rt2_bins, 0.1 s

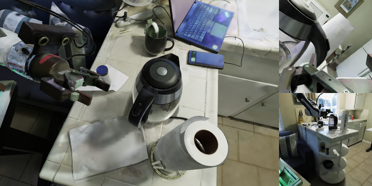R 750 -25 554, 88 -45 -11, -27 -70 66, 86. Camera 834 -187 876, 2 45 -89, 100 -3 1

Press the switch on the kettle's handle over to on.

1 128 128 128 128 128 128 0
